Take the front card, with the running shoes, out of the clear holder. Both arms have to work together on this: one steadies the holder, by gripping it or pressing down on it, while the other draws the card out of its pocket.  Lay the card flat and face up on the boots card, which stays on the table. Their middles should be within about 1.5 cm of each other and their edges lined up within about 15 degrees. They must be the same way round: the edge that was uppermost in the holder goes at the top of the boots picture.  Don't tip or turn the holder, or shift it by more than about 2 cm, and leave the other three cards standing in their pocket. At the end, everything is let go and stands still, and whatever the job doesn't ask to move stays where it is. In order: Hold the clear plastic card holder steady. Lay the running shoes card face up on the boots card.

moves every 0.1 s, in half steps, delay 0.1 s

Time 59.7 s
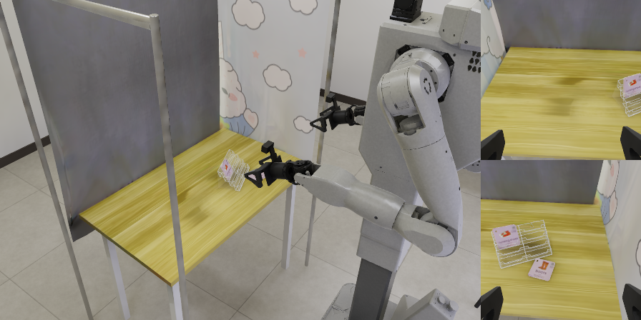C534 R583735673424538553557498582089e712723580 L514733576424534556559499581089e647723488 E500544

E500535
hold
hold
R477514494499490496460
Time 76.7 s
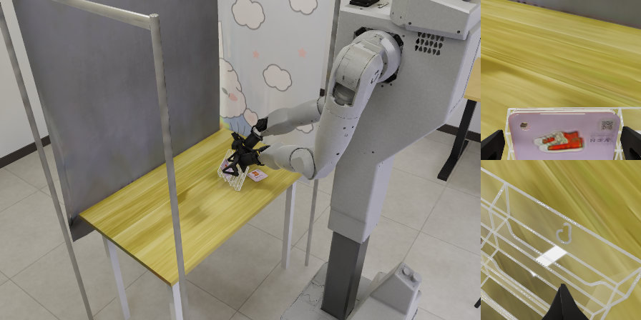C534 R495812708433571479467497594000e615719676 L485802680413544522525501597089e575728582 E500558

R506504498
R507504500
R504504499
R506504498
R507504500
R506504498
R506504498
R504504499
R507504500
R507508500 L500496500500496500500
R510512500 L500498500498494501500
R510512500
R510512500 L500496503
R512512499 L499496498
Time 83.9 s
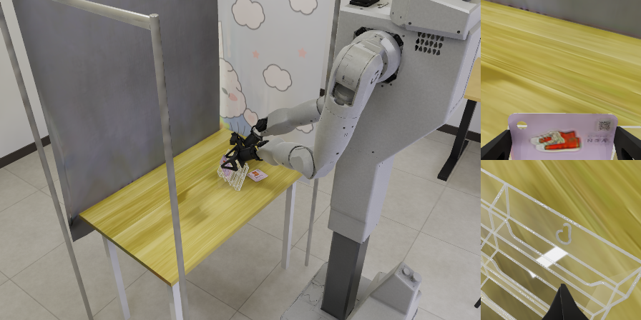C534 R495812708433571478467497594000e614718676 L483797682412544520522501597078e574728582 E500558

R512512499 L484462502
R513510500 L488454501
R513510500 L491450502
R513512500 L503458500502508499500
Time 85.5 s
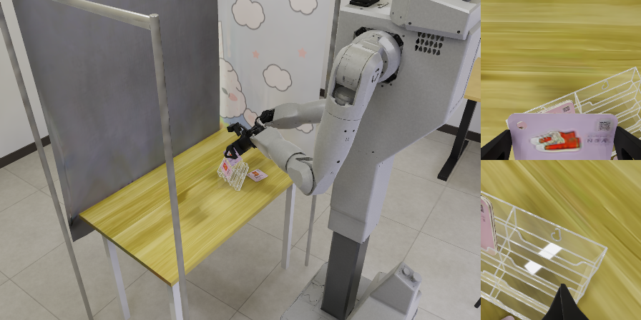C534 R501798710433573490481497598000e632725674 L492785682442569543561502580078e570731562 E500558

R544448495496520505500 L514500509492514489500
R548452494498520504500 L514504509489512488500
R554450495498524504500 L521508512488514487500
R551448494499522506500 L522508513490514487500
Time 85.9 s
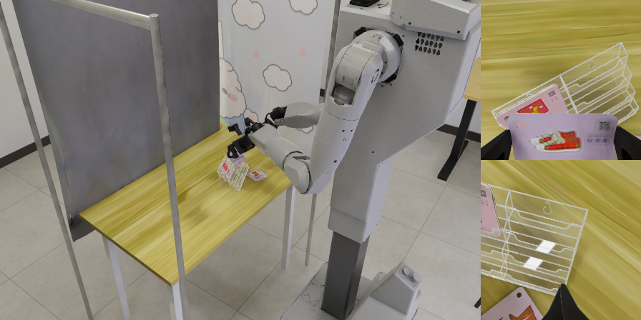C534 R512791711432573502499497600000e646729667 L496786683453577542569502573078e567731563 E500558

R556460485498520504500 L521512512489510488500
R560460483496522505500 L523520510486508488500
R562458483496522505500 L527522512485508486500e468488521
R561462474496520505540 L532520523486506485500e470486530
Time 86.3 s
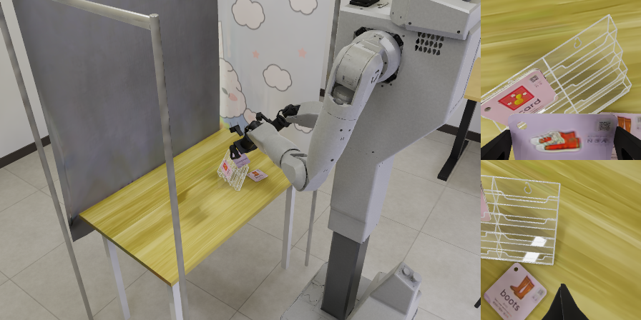C534 R526786712434573515516495599000e659731657 L501790684463585537574502567078e565730566 E500558

R557462469496518505540 L524520522485504486500
R559464468496518505540 L514524515482500489500
R534472482498510507540 L516514515491502492500
R533474480498506507540 L527516522493502490500e479486528
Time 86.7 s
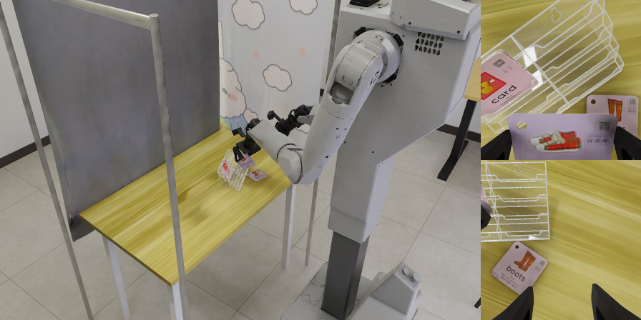C534 R540782708436574523529495595050e670731645 L506796687472592528576503565078e562728573 E500558

R547472479498508504533 L533526523489500488500e476482538
R556462478499510506516 L521534522483500488500
R539478475496506505506 L502516516489498496500
R534484472496502505500 L516516528492500493500
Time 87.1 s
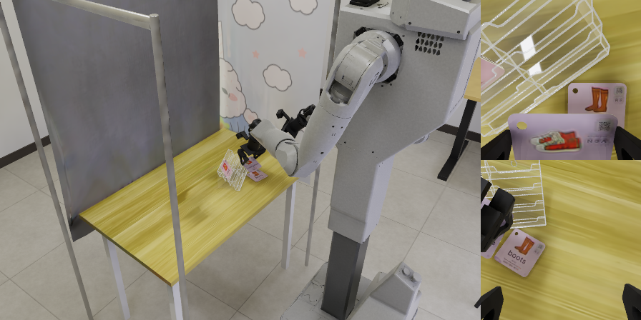C534 R550779704437573527535495594089e678730637 L512803690479596520576503565078e560726580 E500558

R533478477 L526524531490500490500e479476548
R532470483500500507500 L528530527490500490500e473472551
R526476485 L507514525494500495500
R522482483 L494510519493498498500
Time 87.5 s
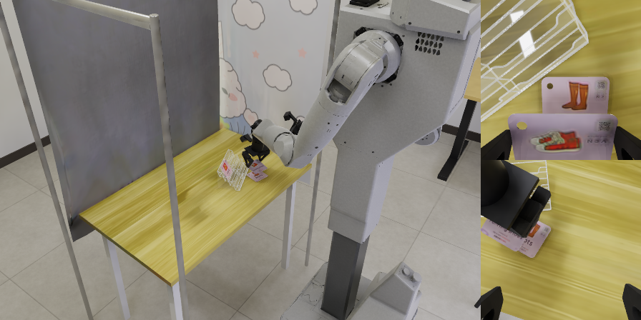C534 R557778699437573527536496593089e685728632 L519809694486598513577502564078e558722589 E500558

R514482489 L504508522
R508478494 L510510517498500497500e478478527
R505478496 L510508517498500497500e474478522
R506478498 L496504511
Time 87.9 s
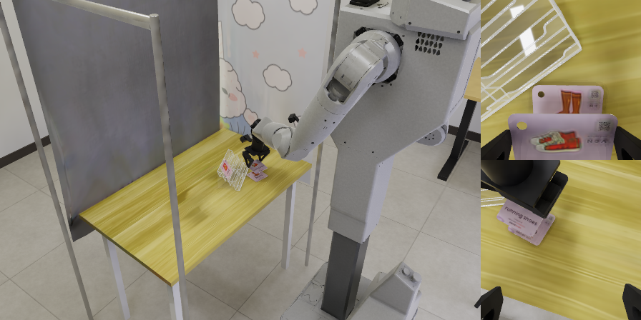C534 R561779696437573526536497593089e690726629 L521812697489599510577502564078e556719595 E500558

R506480498 L484498512498498501500
R503478498 L496504511496500498500
R502480499 L504506509e481480522
R497478502 L508498514e484484512
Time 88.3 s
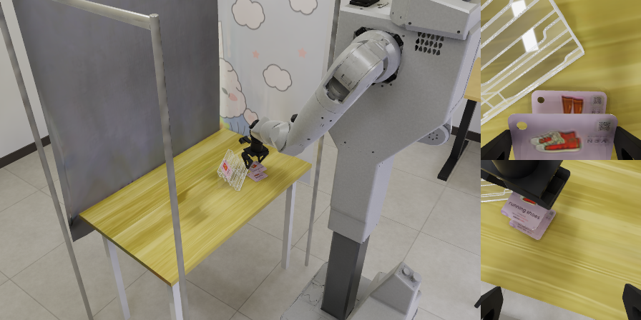C534 R564779694438574526536497593089e692725627 L519814697489599507576504565078e554716599 E500558

R492480506 L492490509
R490478507 L484490505
R489478506 L491494502
R489478506 L496496501
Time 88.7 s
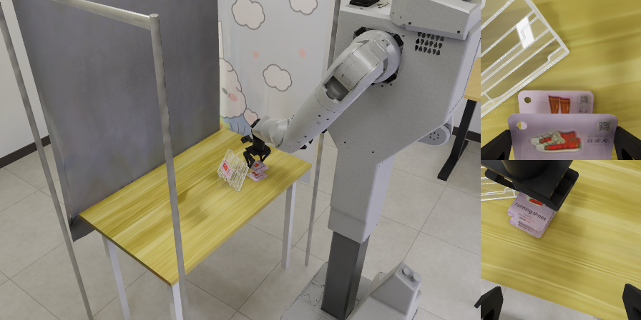C534 R565779694438574526536497593089e693725627 L521814700490599508577503564078e552715600 E500558

R489478506 L498496501
R492484506
R495490504
R497494502
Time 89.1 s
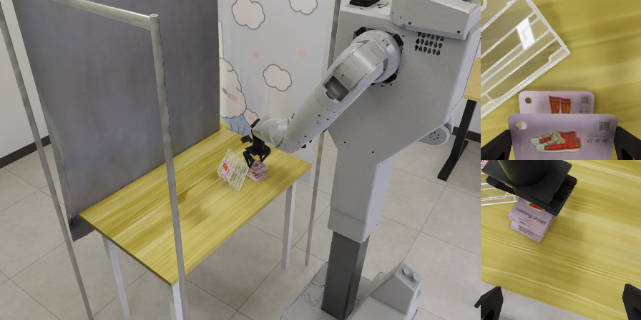C534 R564778694436572527536497593089e693725627 L521814700490599508577503564078e552715601 E500558

R497494500
R499496498
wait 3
L499512496
L500524493
L500518493
L502516493
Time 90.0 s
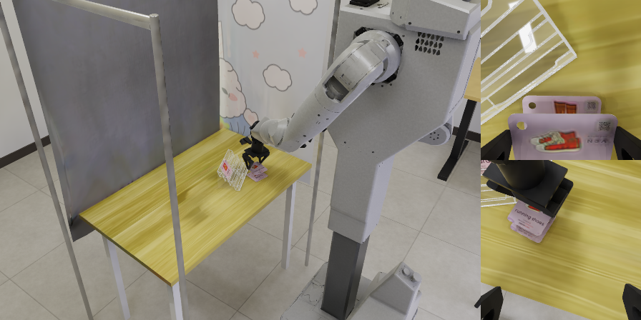C534 R564777694436572527536497593089e693725627 L520816699489599508576503564078e552715601 E500558

L506518498e488488507
L507514502e486486508
L497504502
L490502503
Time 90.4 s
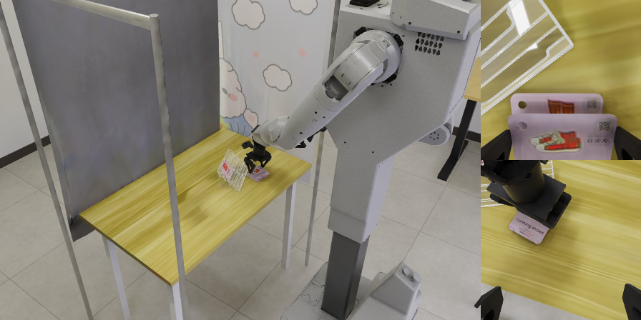C534 R564777694436572527536497593089e693725627 L522821698490599508577503564078e551713603 E500558

L497508500
L502514496
L508510501
L510508503e495490506
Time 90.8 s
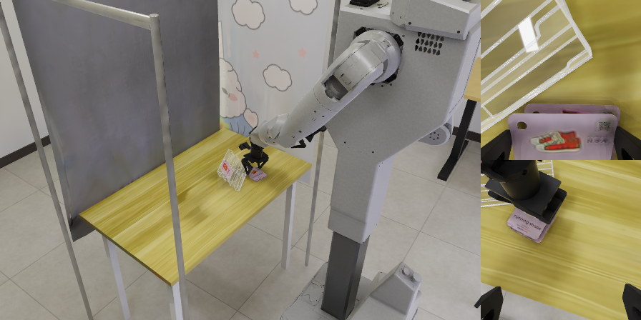C534 R564777694436572527536497593089e693725627 L519823697489599507576503565078e551712604 E500558

L505502504e492492503
L496496505
L495494504
hold
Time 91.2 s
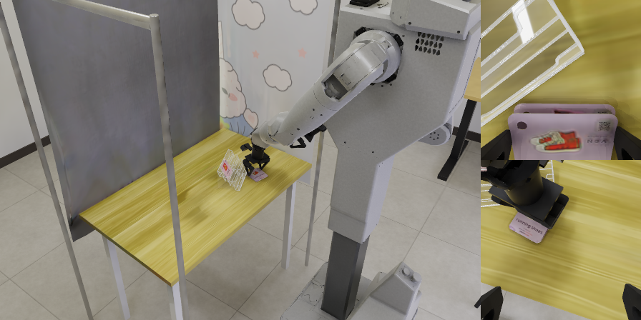C534 R564777694436572527536497593089e693725627 L520824697489599508577503564078e550711605 E500558

hold
L504498502
L503498500
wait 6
L500496500501500502514
L500496500501500502511
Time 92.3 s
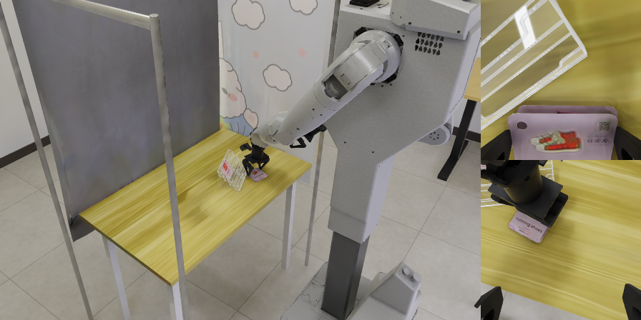C534 R564777694436572527536497593089e693725627 L520824697489599508577503564080e550711605 E500558

L503498500500500500507
hold
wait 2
L497490500
L500482500
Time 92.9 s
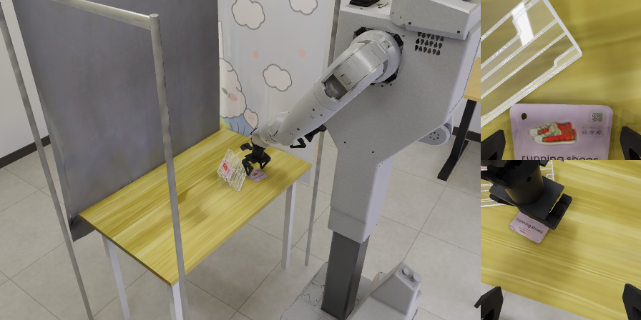C534 R564777694436572527536497593089e693725627 L520823698489599508577503564088e550711605 E500558

L500460500
L500442497
L502436496
L501438494e459500456
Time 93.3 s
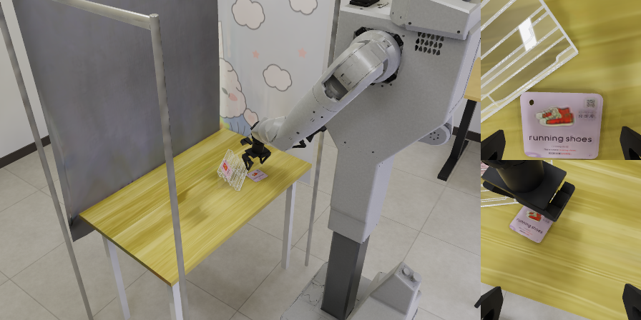C534 R564777694436572527536497593089e693725627 L520814698488599508576504564088e547713599 E500558

L502464496e468494474
L493484500
L486492501
L497496502
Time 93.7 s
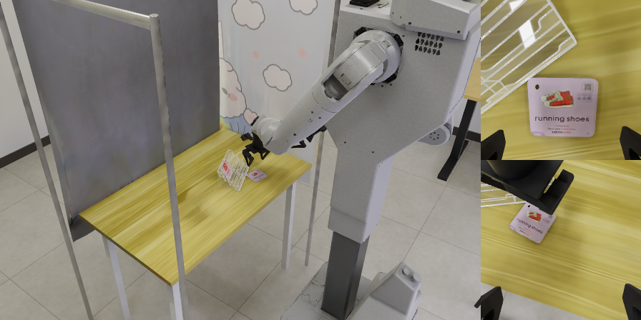C534 R564777694436572527536497593089e693725627 L521809697490599508577503564088e542714594 E500558

hold
hold
hold
hold
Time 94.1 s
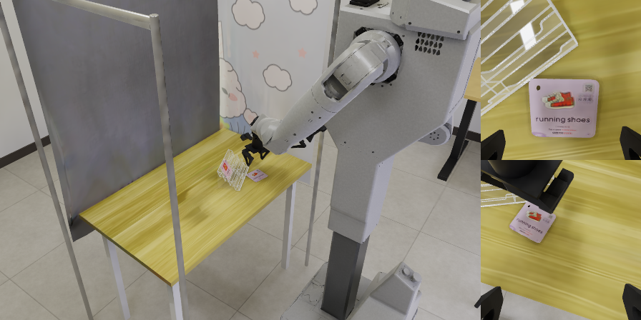C534 R564777694436572527536497593089e693725627 L520809697489599508577503564088e542714594 E500558

hold
hold
hold
hold
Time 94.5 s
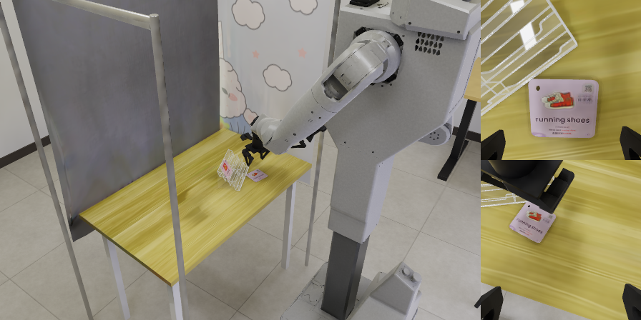C534 R564777694436572527536497593089e693725627 L520809697489599508577503564088e542714594 E500558

hold
hold
hold
hold
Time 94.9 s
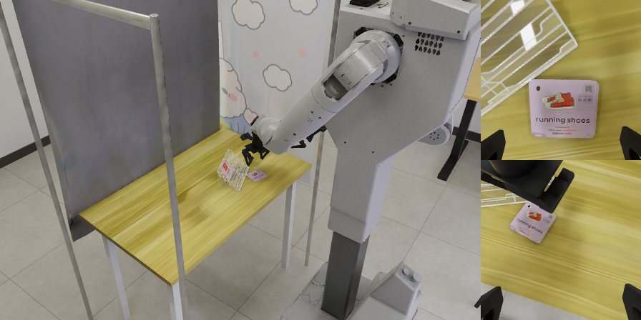C534 R564777694436572527536497593089e693725627 L520809697489599508577503564088e542714594 E500558

done
